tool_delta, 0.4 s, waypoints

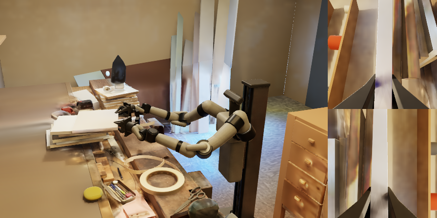R -292 706 1844, -68 3 -73, -3 -100 -1, 18. L -274 706 1686, -85 3 52, 3 100 0, 18. Base. Camera 913, 0 34 94, 100 0 0

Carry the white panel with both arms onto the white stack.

R493500518498500499482 L484499510502500501482 B500500500
